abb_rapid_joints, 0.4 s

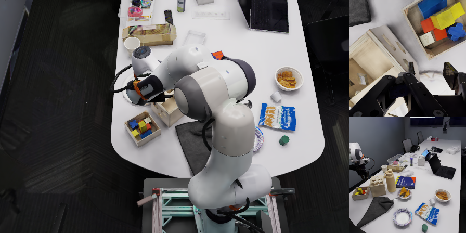R joints 11 23 19 -126 -13 146 36, 465 282 182, -4 -1 -100, -6 100 -1, 45. Camera -234 173 1378, 46 -1 -89, 0 -100 1
MoveAbsJ [11.1,22.7,19.4,-126.3,-13.2,146.1,35.9], vmax, fine, tool0;
g_MoveTo 45.4;

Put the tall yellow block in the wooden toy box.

MoveAbsJ [11.8,23.0,24.2,-133.1,-21.4,152.9,17.7], vmax, fine, tool0;
g_MoveTo 55.2;
